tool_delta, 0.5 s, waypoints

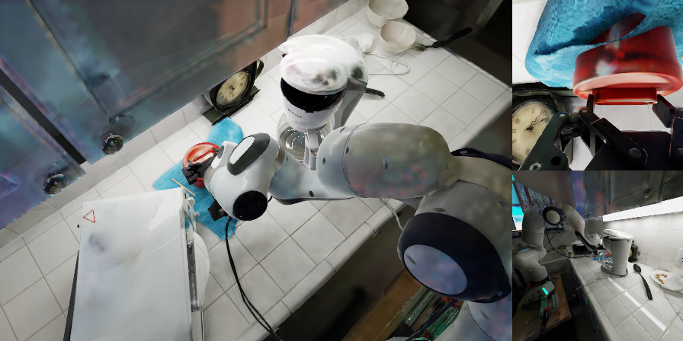R -158 827 470, -41 62 67, -86 0 -52, 74. Camera 907, -1 89 46, 100 1 0

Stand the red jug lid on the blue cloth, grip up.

R500498499500500500465
